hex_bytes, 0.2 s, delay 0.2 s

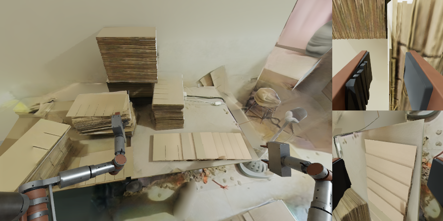R 529 754 440, -2 74 67, 3 67 -74, 68. L -274 667 627, -24 0 97, -1 100 0, 27. Base. Camera 897, 0 70 71, 100 0 0

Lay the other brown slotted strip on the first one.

8008008008008008000D98057F27FF800800800FFF800800800
